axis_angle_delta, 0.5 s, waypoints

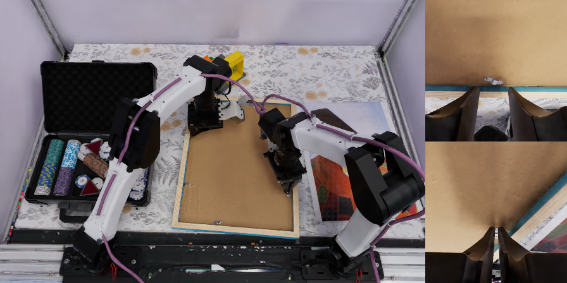R 204 -183 30, 1 -4 -100, 32 -95 4, 7. L 388 76 42, -3 -2 -100, -100 -4 3, 35. Camera -186 -5 929, 51 3 -86, 2 -100 -2

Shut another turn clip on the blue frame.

right position: -0.5 -0.3 0.1; rotation: -0.23 0.92 0.33 2.1; gripper: 0.0
left position: -0.2 0.0 -1.6; rotation: -0.61 -0.55 0.57 0.5; gripper: 3.6
